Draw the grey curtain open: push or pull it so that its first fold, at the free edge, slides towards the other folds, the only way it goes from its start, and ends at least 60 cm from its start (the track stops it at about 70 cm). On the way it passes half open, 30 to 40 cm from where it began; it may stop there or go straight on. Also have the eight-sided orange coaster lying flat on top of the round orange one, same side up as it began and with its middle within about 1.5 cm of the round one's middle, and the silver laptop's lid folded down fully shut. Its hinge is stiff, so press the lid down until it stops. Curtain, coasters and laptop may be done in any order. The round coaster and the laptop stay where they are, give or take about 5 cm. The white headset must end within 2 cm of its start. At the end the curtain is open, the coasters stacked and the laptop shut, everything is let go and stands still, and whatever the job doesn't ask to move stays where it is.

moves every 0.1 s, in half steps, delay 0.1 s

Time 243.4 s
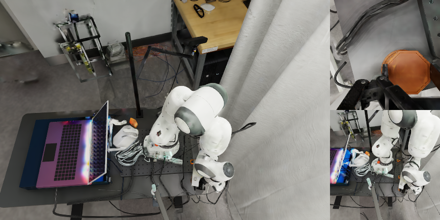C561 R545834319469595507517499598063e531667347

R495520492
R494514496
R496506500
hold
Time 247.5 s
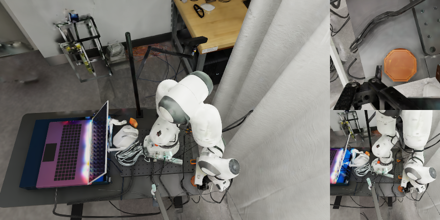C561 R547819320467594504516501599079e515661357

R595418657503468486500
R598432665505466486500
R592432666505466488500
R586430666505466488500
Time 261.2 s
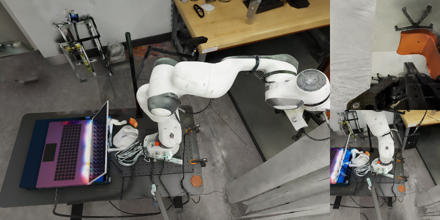C561 R651695357557581512477501597001e496659365

R300510415501544530500
R308516401503554530500
R320520397503560530500
R328522393503562530500
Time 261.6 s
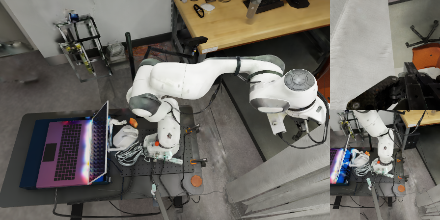C561 R627694343546589504496498600001e482661366

R333524392503562530500
R334522394504562528500
R336520394504562526500
R336514394506560525500
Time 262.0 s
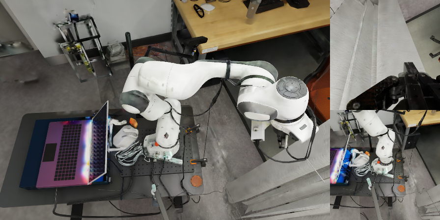C561 R607696325533594494524497597001e476663370

R334512394506560523500
R336510394508558521500
R336508396508556519500
R342508400511554517500
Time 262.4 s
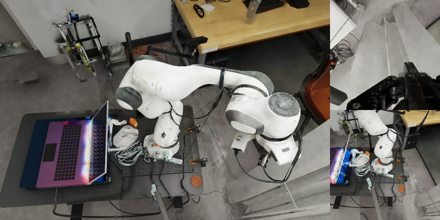C561 R587697308520597490550498587001e474664373

R344508403511554517500
R361506416511548517500
R378506427509544515500
R408506448507534515500
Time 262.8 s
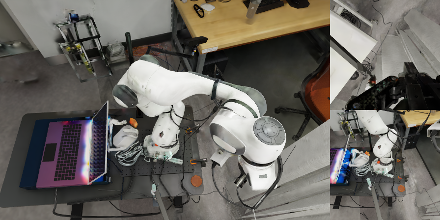C561 R567698292513599492568497573001e473664375

R431508464505528512500
R453508482505520512500
R466506495503514510500
R474506502501512508500
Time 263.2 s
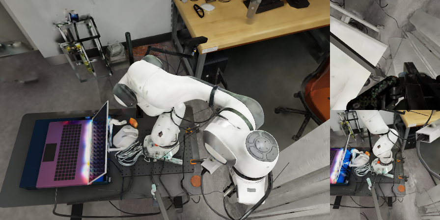C561 R559698285509599493575498566001e475664374

R475504506501510508500
R473504506501510506500
R473504508501508506500
R477504506501506506500
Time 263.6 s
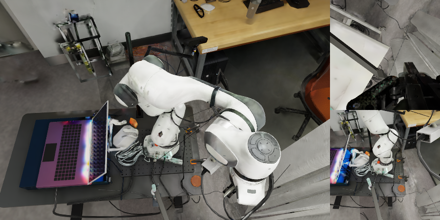C561 R558698285508599493576499565001e476664374

R483502507
R492500505
R498498506
R500498504
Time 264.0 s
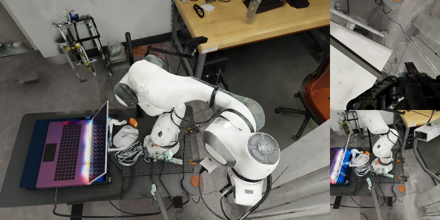C561 R556699285505600494578500563001e476664374

hold
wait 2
R494500499500502498500e494502503
R482502495500506498500e493504509
R463502489500512498500e493504517
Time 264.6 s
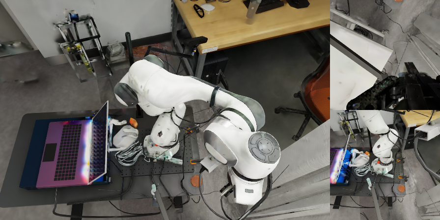C561 R556698285505600493578500562001e476664375

R439504481500520498500e492506527
R416508477500528498500e493506538
R394510475502536498500e494508548
R375514477502542498500e497508556
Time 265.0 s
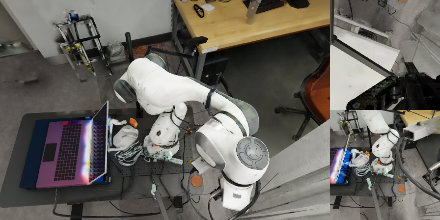C561 R547698281504600493585500553001e476664378

R359518482502550498500e503510564
R344520491502554498500e508512571
R333522502502560498500e518512578
R324522515502564498500e527514583
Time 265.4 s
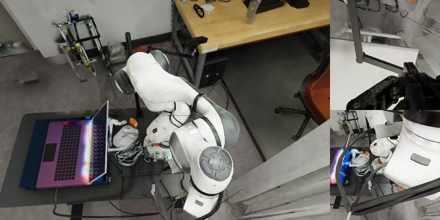C561 R524699277502600494595500530001e478665386

R319524529502568496500e537514583
R318524545502572496500e549516584
R320526561502574496500e559516581
R327526578502576496500e572516578
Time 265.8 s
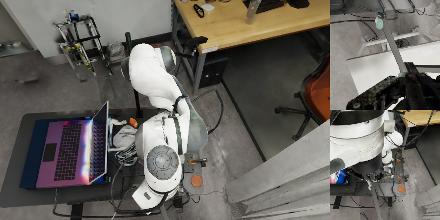C561 R494701280500600495600500494001e484666397

R335526594500576496500e582518571
R346528607500578496500e593518564
R360528619500578496500e602518555
R377528628501578494500e607518543
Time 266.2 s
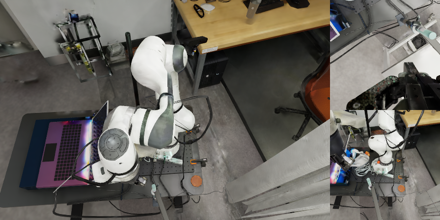C561 R466703294498600497589501455001e496668406

R393528631499576494500e610518529
R411526633499574494500e611518519
R429526632498570496500e610518507
R445526628496568496500e609518497
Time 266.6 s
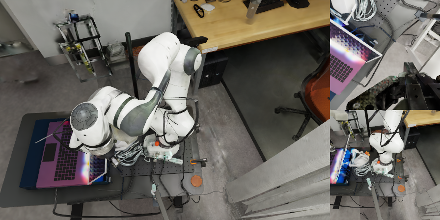C561 R446706315497600500564502423001e511670410

R460526621496564496500e603518489
R472524612496558496500e596518482
R485524601494554496500e586516477
R495522586494548496500e576516476
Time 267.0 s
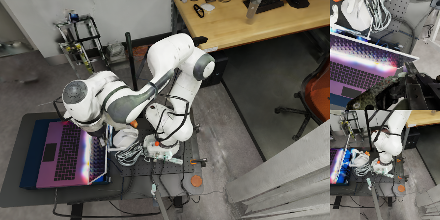C561 R436708336497600502536503407001e526671407

R502520570492540495500e564514475
R508518553492532495500e554512478
R509516537492526495500e542510483
R513514517492518495500e529508490
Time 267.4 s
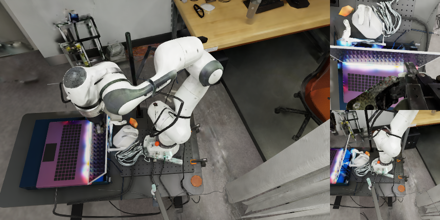C561 R434709349498600503515504401001e534673404

R514512501492510497500e518508496
R513510489492504497500
R513508485492500497500
R513508483490500497500
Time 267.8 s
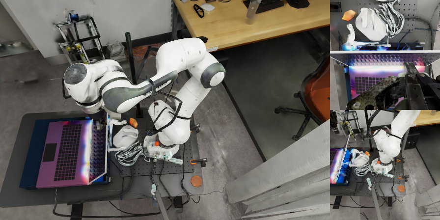C561 R434710352499600504509504401001e537673402

R513508485490500497500
R509506489492500497500
R504504494
R500502496
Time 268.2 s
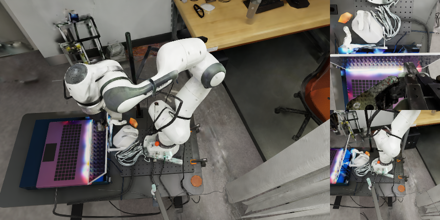C561 R435711351500600501509501400001e537673402

R498502498
R496502498
R494500498
R494500499
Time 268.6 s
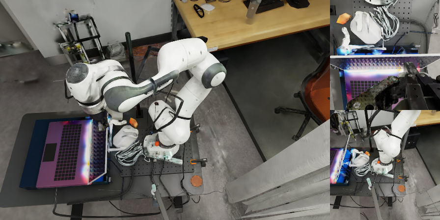C561 R436711350501600500509500400001e538674402

R496500500
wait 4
R500516500
R500532502
R501562506
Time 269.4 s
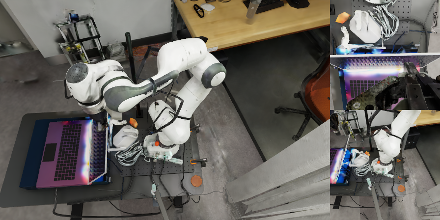C561 R435712350500600500509500400001e538674403

R503586510e515524531
R507616517e523534540
R508638521
R510654525503498506500
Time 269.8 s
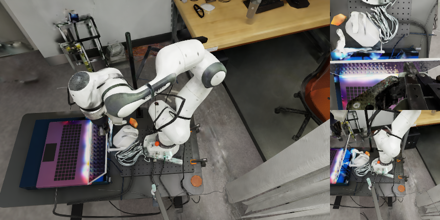C561 R435724350503600498509498400001e539675404

R510662525503498506500
R510650523503500506500
R506636523503500506500e515532535
R502614520505500506500e503522530
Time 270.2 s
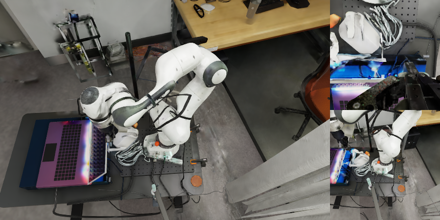C561 R436748352503600498510498400001e541679408

R497596516503500506500
R485564509503500506500
R471540506503500506500
R459512505506500504500
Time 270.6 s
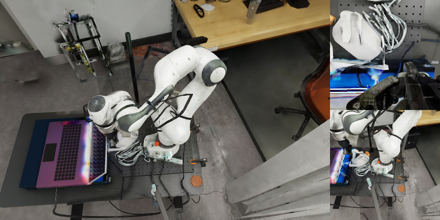C561 R436763353502600497509497400001e541680409

R451498506508500503500
R443488505510498501500e434460494
R435480507510498499500e425454490
R415468503510498499500
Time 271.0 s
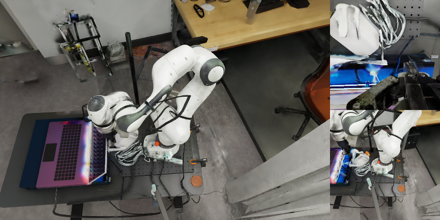C561 R432764352500600495509495400001e539678409

R400458502512498499500
R375454502512498499500
R350450497512498501500
R328458496512498501500
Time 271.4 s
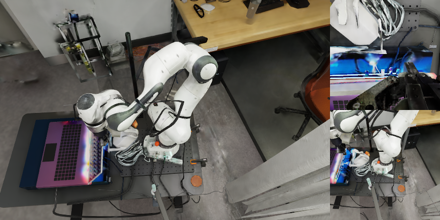C561 R423759351500600495508495400001e530673407

R314466494512498501500
R308484492512496503500
R306498492512496505500
R308514490511496507500
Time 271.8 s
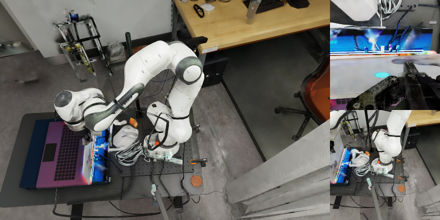C561 R403754350499600494508494400001e514665399

R314526488511496509500
R320542487513496511500
R326556487513496513500
R334572488513496515500
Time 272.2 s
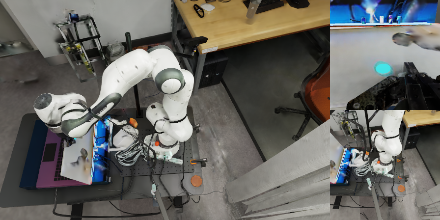C561 R382757348496600493507494400001e497660384

R342584489513496515500
R356600492515494513500
R368612493515494511500
R384624494515494511500
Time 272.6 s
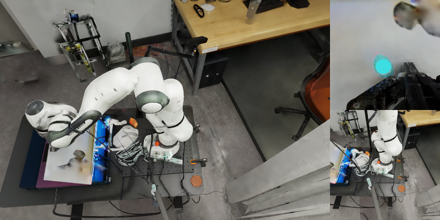C561 R363768346488599492507493400001e482662366

R396634495515494509500
R416630499513494507500
R432624498512492503500
R450606498510492501500
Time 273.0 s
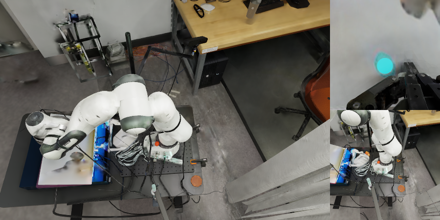C561 R351785346482598495506496400001e469668352

R462590495508492499500
R473570492506492499500
R479556490506492499500
R483544489504492498500
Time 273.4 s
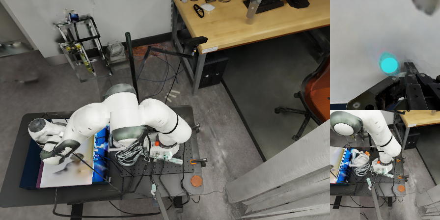C561 R347796347482598497506498400001e461674346

R485540489504490498500
R487538489504490496500
R487540489504490496500
R489542487504492496500
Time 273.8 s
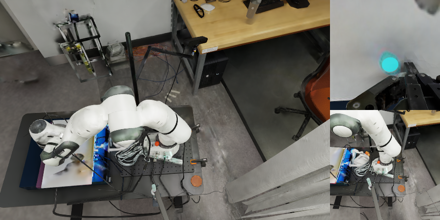C561 R346799347482598497506498400001e460676345

R489544487504492498500
R489546487504492498500
R489546487504492498500
R491546487504492496500
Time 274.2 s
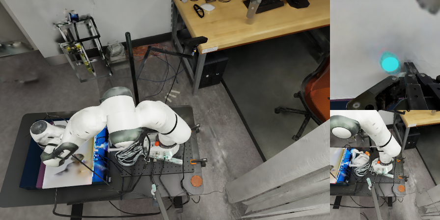C561 R346801347482598497506498400001e458677345

R491546487504490496500
R491546487504490496500
R491548487504490496500
R493554487504492496500
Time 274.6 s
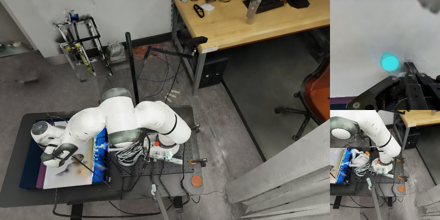C561 R345803347481598497506498400001e457678344

R495560488506492497500
R495560488506492497500
R497560488506492495500
R499560490506492495500
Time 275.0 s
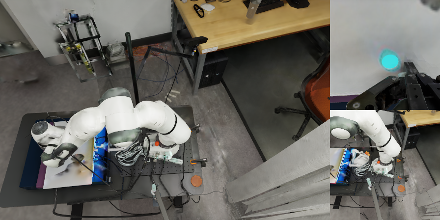C561 R344803347480598496506497400001e457678345

R501560490506492495500
R501560490506492495500
R501560490506492495500
R501560490506490495500
R501560490506490495500
R501540492507492493500
R502522494507492493500
R508482499507492493536
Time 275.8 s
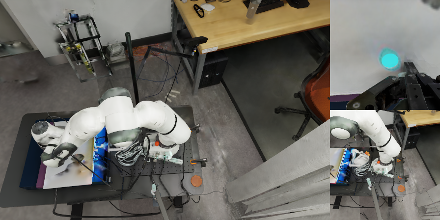C561 R344803347480598496506497400001e457678345

R512442501507492493536
R532394501507492493540
R555352493504494494540
R572346484501494494540
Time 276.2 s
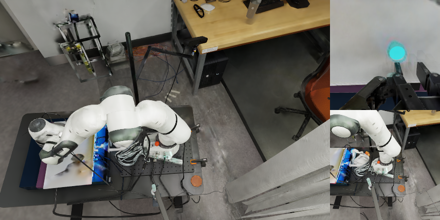C561 R343796350480598499507500400035e460675347

R584358481499494494540
R580396481499494492534
R567430486501494492521
R549464486502494494508
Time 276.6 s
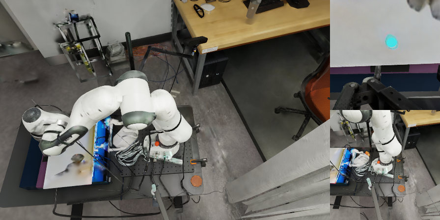C561 R350774350480598497507499400085e473666356

R533488487504496494500
R523502488506496495500
R517504489506496495500
R513502489508496497500
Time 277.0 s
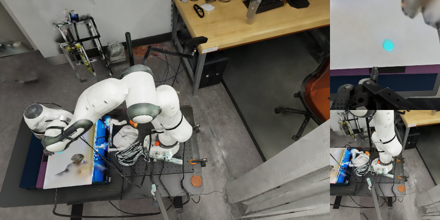C561 R354771349481598496507497400089e477664360

R511500491508496497500
R511500489506496497500
R509498493
R504496498
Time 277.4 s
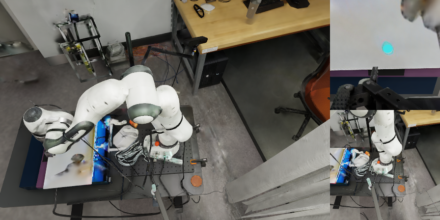C561 R355772348482598498509500400089e477664360

R500496504
R498496504
R498496502
R498496498
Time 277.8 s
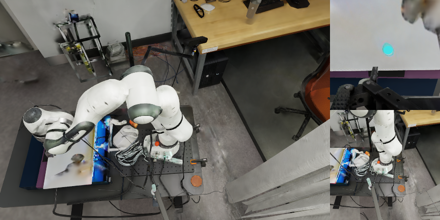C561 R356772348483599499509501400089e477664360

R498496498
hold
hold
hold
